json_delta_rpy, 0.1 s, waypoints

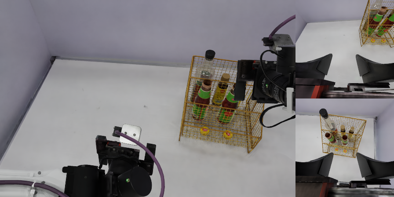R 341 -245 305, 81 5 -58, 6 -100 0, 83. L 200 78 191, 97 -6 -25, -7 -100 -2, 83. Camera -107 -1 777, 64 7 -77, 10 -100 0

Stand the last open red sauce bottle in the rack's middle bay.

{"done": true}
